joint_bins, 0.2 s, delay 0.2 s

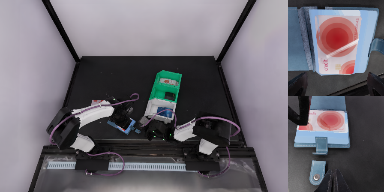R joints 70 94 22 36 7 5, 147 32 44, 40 71 -58, 87 -49 0, 0. L joints -42 83 46 -53 1 -13, 163 153 58, 0 -2 -100, -49 -87 2, 70. Camera -182 -3 965, 51 3 -86, 2 -100 -2

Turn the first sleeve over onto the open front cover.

127 127 128 128 126 127 0 127 128 128 128 128 127 205
